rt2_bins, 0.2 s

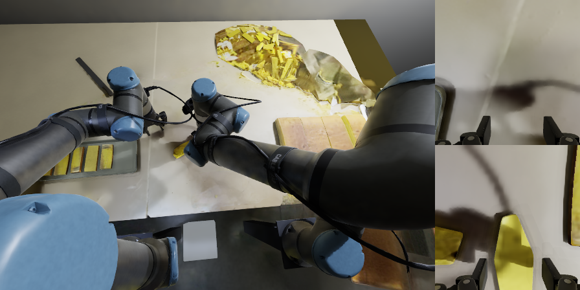R 467 13 25, 0 -1 -100, 64 -77 0, 59. L 481 232 66, 0 0 -100, 34 -94 0, 57. Camera 130 20 765, 36 -7 -93, -8 -100 4

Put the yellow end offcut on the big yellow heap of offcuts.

0 128 128 121 128 128 128 82 128 128 128 128 128 128 91
